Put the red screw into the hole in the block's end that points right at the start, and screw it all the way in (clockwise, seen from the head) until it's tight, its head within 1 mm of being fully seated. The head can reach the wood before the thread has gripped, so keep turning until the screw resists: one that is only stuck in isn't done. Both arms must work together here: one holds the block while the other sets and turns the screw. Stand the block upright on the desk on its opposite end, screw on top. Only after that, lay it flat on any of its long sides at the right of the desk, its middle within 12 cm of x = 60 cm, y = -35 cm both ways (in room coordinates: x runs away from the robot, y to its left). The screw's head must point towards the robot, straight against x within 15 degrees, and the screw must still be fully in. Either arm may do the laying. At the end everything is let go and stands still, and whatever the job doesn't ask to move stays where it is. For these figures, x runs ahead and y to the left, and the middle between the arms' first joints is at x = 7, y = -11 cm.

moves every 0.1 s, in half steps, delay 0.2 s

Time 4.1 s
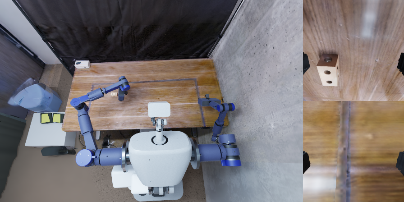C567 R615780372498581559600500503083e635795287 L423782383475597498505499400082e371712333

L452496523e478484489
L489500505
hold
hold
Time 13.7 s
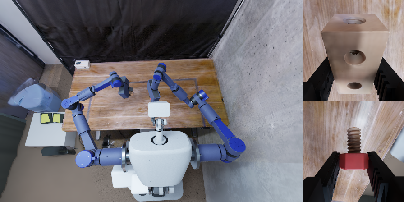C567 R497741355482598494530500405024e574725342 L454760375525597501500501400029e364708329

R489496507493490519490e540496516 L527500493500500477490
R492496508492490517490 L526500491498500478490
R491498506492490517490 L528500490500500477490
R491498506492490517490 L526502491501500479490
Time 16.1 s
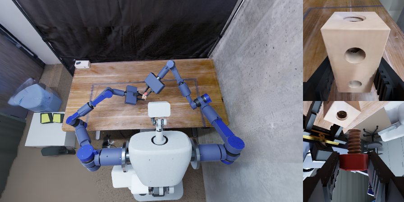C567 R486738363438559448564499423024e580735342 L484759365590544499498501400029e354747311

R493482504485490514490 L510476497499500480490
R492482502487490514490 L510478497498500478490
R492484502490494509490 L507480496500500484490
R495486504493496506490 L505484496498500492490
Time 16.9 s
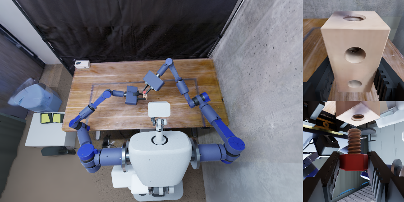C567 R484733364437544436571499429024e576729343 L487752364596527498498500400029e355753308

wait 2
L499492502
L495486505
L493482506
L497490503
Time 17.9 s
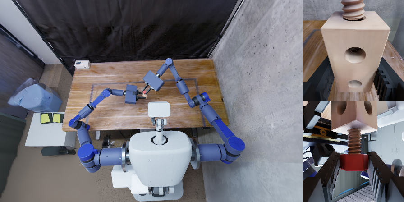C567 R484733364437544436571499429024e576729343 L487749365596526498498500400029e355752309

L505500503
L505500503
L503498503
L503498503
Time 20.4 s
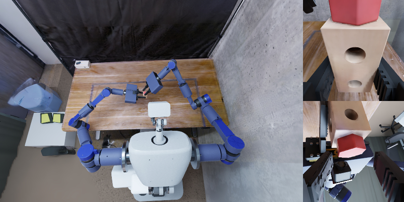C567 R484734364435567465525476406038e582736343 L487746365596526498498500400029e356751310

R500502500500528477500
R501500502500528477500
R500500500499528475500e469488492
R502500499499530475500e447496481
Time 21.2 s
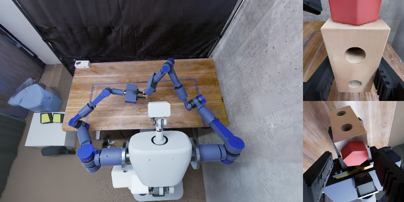C567 R485735366453588489474474407038e566733336 L487746365596526498498500400029e356751310

R499498496498530478500
R499498496499518488500e457488470 Le502502499
R497498497
hold
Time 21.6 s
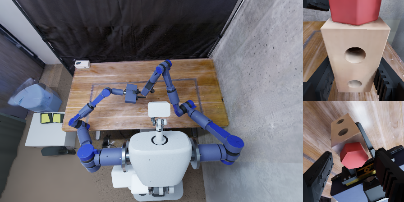C567 R485735365465593495455478413038e552732327 L487746365597526498498500400029e356751310

hold
hold
R502498501499486498500
R502500501501468498500
R501500502501464496500
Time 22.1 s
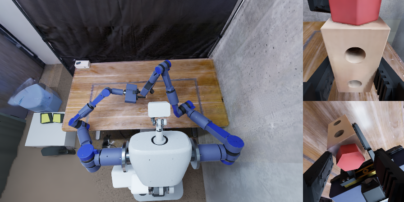C567 R485735365466594493459478412038e550730327 L487746365596526498498500400029e355751310

R500498500501466496500
R500498500503466495500
R501500502505466495500
R502498501504466493500
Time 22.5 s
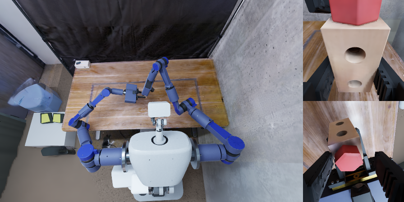C567 R485735364472595485487481403038e552723330 L487746365596526498498500400029e355751310

R502498501504466493500e518456520
R501498502507466494500e520454519
R503500503509466494500
R501500502508466492500
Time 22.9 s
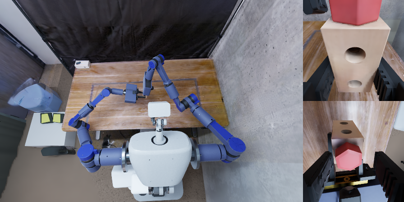C567 R485735365480596483509484402038e553716332 L487746365596526498498500400029e355751310

R501498502508466492500
R501498502509468494500e507462504
R501498502511468495500e510466506
R501500504511466495500
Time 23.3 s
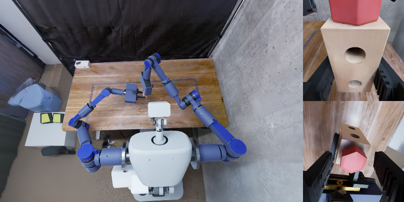C567 R485735365489598484534489407038e554708333 L487746365596526498498500400029e355751310

R501500502511466495500
R501498502513468494500
R500500500514468496500
R501500502514466498500e512490507
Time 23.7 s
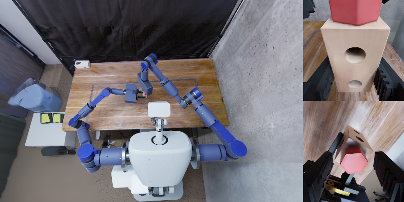C567 R486735366496600491556495417038e555703334 L487746365596526498498500400029e355751310

R501500502514466498500e517488510
R501498504508438500500
R501500502502410499500
R501500502502404499500
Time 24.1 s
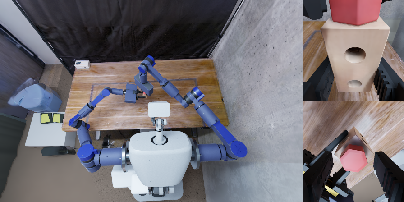C567 R485735365499600499587501451038e557701335 L487746365596526498498500400029e355751310

R500498500502402501500
R500498500502404501500
R501500502502404501500
R501500502500404500500e512478505
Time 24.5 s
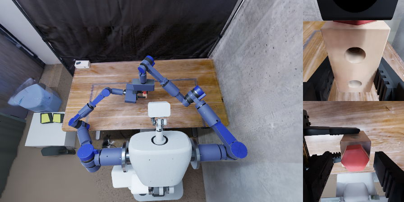C567 R485735365498600499597502525038e559698335 L487746365596526498498500400029e355751310

R500500500500404500500e511476503
R500498500502402501500
R501500502502402501500
R502500501502404501500
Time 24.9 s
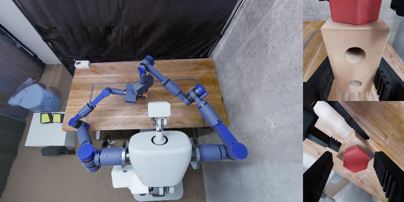C567 R485735365499600499561502579038e560695336 L487746365596526498498500400029e355751310

R500498500502404499500
R500498500502402499500
R501500502501404502500
R500500500501404502500
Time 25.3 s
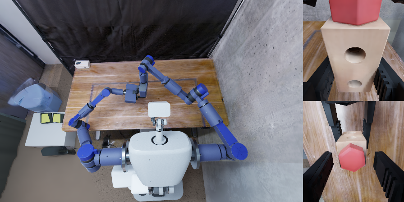C567 R486735365499600499489501599038e561694336 L487746365596526498498500400029e355751310

R500500500502402501500
R501500502502402499500
R500500500502404499500
R500500500500448500500
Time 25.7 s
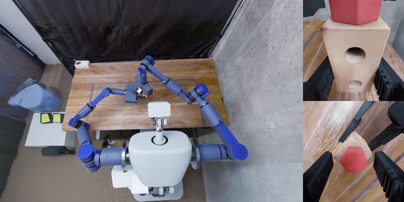C567 R486735366499600499423500564038e562693336 L487746365596526498498500400029e355751310

R500500500500490500500
hold
hold
hold
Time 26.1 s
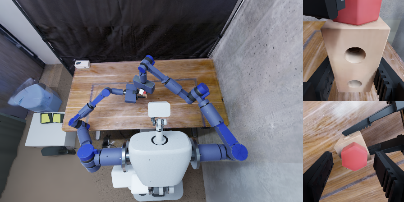C567 R486735366499600499411499545037e562692336 L487746365596526498498500400029e355751310

hold
R500502500500500500494
R500504500500498500494
R500504500
R500504500500498500500
R500506500
R499506498500498500500
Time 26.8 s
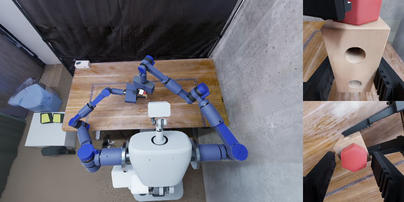C567 R486736366499600499410499544034e562692336 L487746365596526498498500400029e355751310

R499504498500498500476
R500502500500498500476
R500502500500500500487
R500502500500500500489
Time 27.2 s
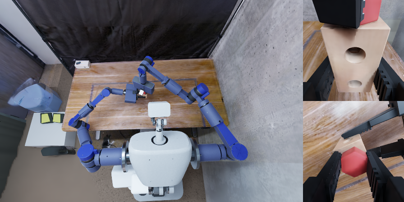C567 R485736365499600499409499543022e562693336 L487746365596526498498500400029e355751310

R500500500500500500489
R500500500500500500489
R500502500500544500490
R500502500500588500490
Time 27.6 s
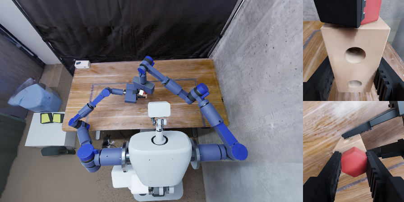C567 R485737365499600499409499543022e562693336 L487746365596527498498500400029e355751309

R500502500498598501490
R500504500498598501490
R500504500498598499490
R500502500498598499490
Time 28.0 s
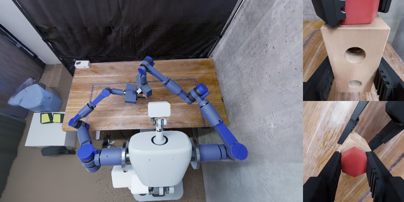C567 R485737365498600499461500592021e562694337 L487747365596527498498500400029e355751309

R500500500500500500490
R500500500500500500487
R500500500500530500487
R500500500500510500487
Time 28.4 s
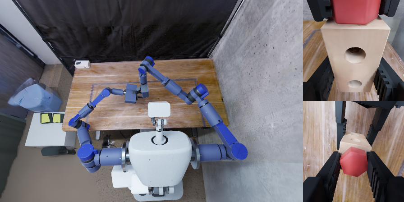C567 R485737365498600499492501600023e562695337 L487747365596527498498500400029e355751309

hold
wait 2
R500502500500528500490
R500504500498556499490
R500500500500500500490
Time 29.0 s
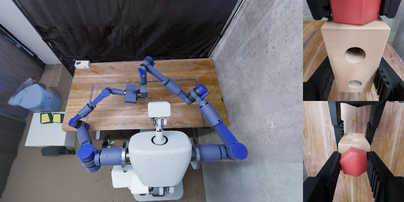C567 R485737365498600499504501600024e562696337 L487747365596527498498500400029e355751309

R500500500500500500490
R500500500499520498490
R500498500500506500490
hold
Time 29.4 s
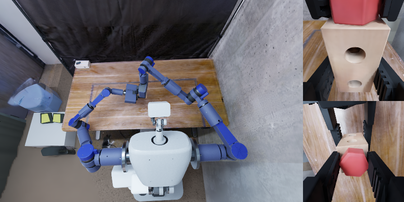C567 R485737365498600499516501599024e561696337 L487747365596527498498500400029e355751309

hold
hold
hold
L498500501500500500527
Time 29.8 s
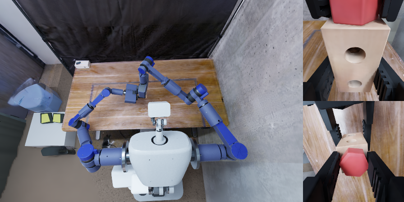C567 R485737365498600499516501599024e561696337 L487747365596527498498500400029e355751309

L496500501500500500527
L487500499500500500518
L479498499
L473498501
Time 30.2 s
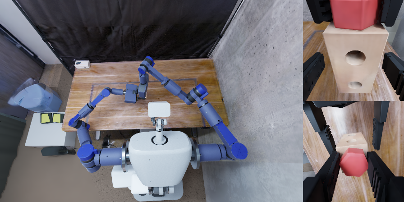C567 R485737365498600499516501599024e561696337 L486746365597526498498500400055e355751309

L473498499
L451476501
L426456502
L418448504
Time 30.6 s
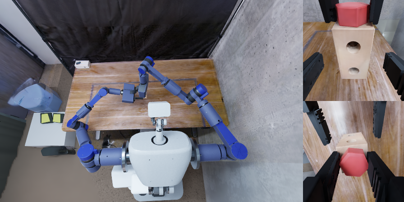C567 R485737365498600499516501599024e561696337 L477742365597526498498500400055e350749306

L420448503
L454470500
L487494499
hold
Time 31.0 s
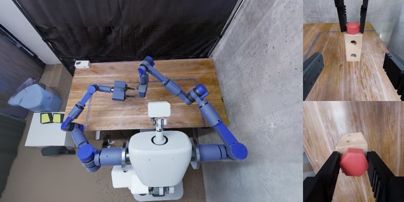C567 R485737365498600499516501599024e561696337 L464734366597526499499500400055e346746303

hold
R505506503500504500490e505506503
R520520511498512501490e519524516
R539538522498522501490e538550527
R558558530499530502490e559572536
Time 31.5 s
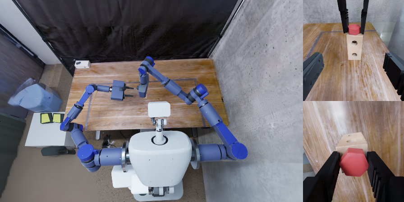C567 R486739366498600499520502598024e565700338 L464734366597526499499500400055e345746302

R574576529499538502490e577592537
R590590525498542501490e583606529
R597598515499544498490e588612519
R597600505499544496490e589610507
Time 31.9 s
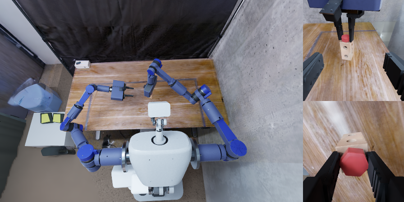C567 R501754372496600499546503589024e578716344 L464734366597526499499500400055e345746302

R594598495499540496490e584602496
R582584488499534498490e576588490
R564566485499526498490e559568488
R539538489499516498490e535540490
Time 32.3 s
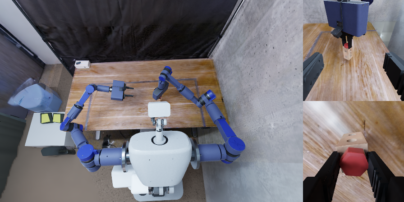C567 R520773371498600499571502571024e593735345 L464734366597526499499500400055e345746302

R515514496e514514496
R504504499
hold
hold
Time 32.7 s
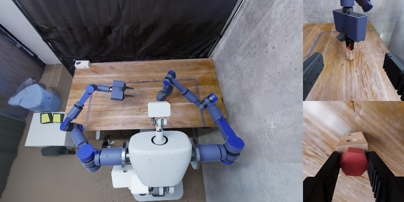C567 R525778370499600499576501566024e599743343 L464734366597526499499500400055e345746302

hold
R500500500500544500490
R500500500499590498490
R500500500499602498490
R498500501500602500490e490512492
R498500499500602500490e495508495
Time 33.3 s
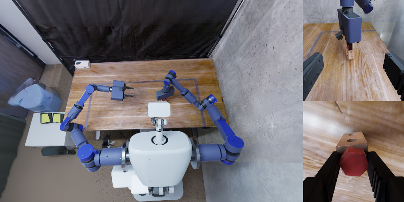C567 R526778370500600500599500516024e597746342 L464734366597526499499500400055e345746302

R500500500500600500490
R502506499500568500490
R500514500500536500490
R500512500500518500490e514494505
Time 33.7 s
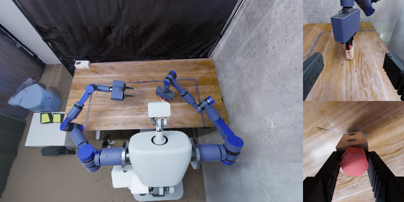C567 R526779370499600500587501450024e595748340 L464734366597526499499500400055e345746302

R500510500500508500490e520484511
R503504503500504500531
R501502502498500501531
R501496502486498508521
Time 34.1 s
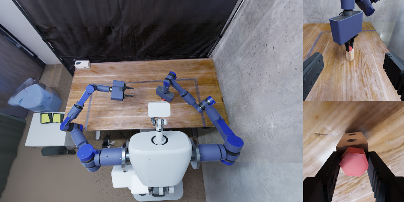C567 R525780370499600500582501442033e596748341 L464734366597526499499500400055e345746302

R501490504475494515500e520482511
R504490505472494518500e523478515
R504490507471494516500
R504490505469494517500
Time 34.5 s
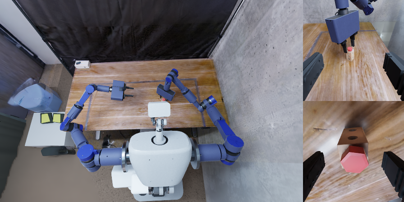C567 R526779371491598485584500446054e598747342 L464734366597526499499500400055e345746302

R503488503470494519500
R503488503470494519500e509478510
R502488506470494519500e506472513
R504488507469494517500
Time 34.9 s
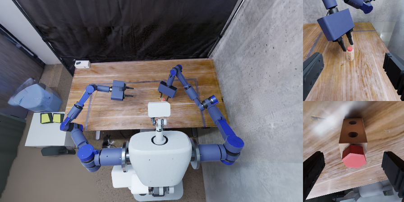C567 R526777371479590462587499450054e599744343 L464734366597526499499500400055e345746302

R502488506469496517500
R499492502484498511500
hold
hold
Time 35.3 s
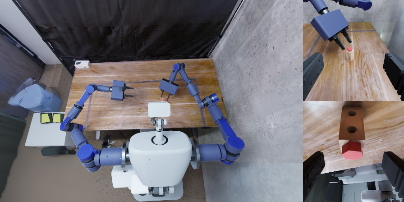C567 R527775373472579446588500453054e598740345 L464734366597526499499500400055e345746302

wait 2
R498510494
R495522491498504501500
R495524491
R495524491
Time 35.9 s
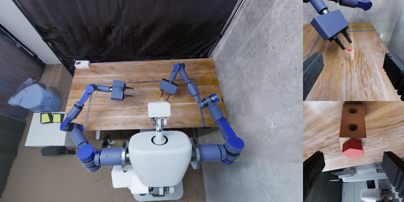C567 R526777371471579446588500452054e598741344 L464734366597526499499500400055e345746302

R495526491500502500500e516508498
R498526492e520506499
R500528494500502500490
R496526493500500500490
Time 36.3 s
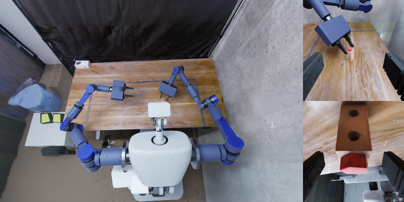C567 R525782370470579446587500451054e600744343 L464734366597526499499500400055e345746302

R495526491500500500494
R498514494
R499508498
R499508498e507492504
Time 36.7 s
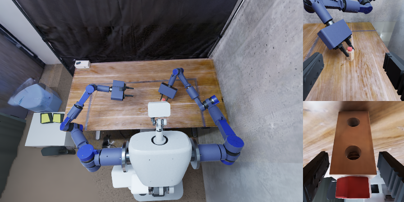C567 R524787368469578446587500451045e602746343 L464734366597526499499500400055e345746302

R499506498500500500470e507492504
R501502502499500498470
R500500500500500500482
R500500500500500500487
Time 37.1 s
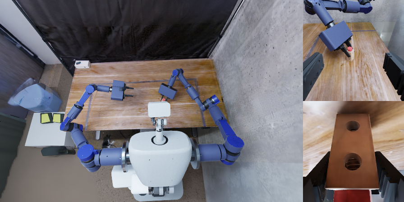C567 R525788368469578446587500450030e602746343 L464734366597526499499500400055e345746302

R500500500500500500487
R500500500500500500487
R500488500
R500476500
R518458512
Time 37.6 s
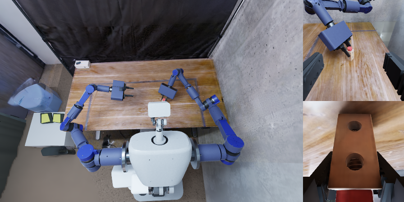C567 R524787368470579446587500450030e603745343 L464734366597526499499500400055e345746302

R535446522
R525466514
R507492504
hold
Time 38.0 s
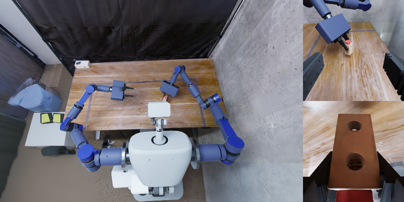C567 R529778371469579447587500450030e604742345 L464734366597526499499500400055e345746302

hold
R504502501515496496490
R509504502531492492490
R511506503535490492490
R514506505535490492490
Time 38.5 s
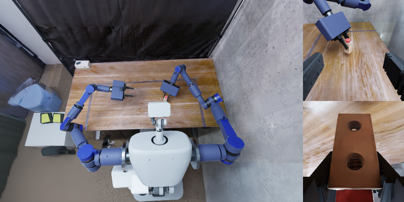C567 R529779371473585454588503453030e607742345 L464734366597526499499500400055e345746302

R516508504537490490490e538490502
R514508505537490490490e538490502
R514508506537490492490
R514510505535490492490
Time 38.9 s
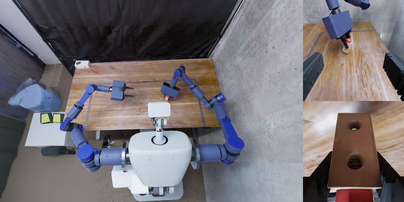C567 R532781372483597480592509463030e615741345 L464734366597526499499500400055e345746302

R514510505535490490490
R514510505537490490490
R512512505537490492490
R514512505535488492490
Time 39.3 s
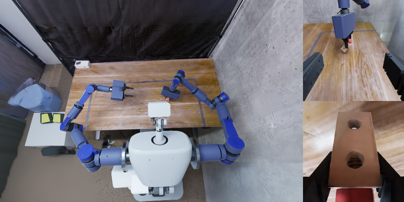C567 R535782373489599503595511471030e620741345 L464734366597526499499500400055e345746302

R514512505535488490490
R512512505537490490490
R512512505537490492490
R511512503537490492490
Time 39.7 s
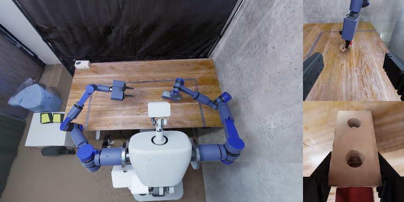C567 R537785374494596528598511482030e624740344 L464734366597526499499500400055e345746302

R513514503535490492490
R511514503535490490490
R512514505537490490490
R511514503537488492490
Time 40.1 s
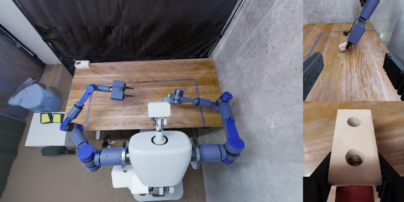C567 R540788375497585553599508492030e628741343 L464734366597526499499500400055e345746302

R511514503535490492490
R511514501535490490490
R508516500527492493490
R504518501519494495490
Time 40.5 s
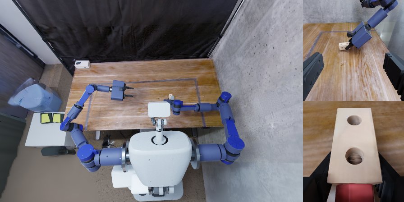C567 R543790376498568574600503500030e629742342 L464734366597526499499500400055e345746302

R502516501512496497490
R500512500e504514493
R500506500500500500525
R500502500500500500525
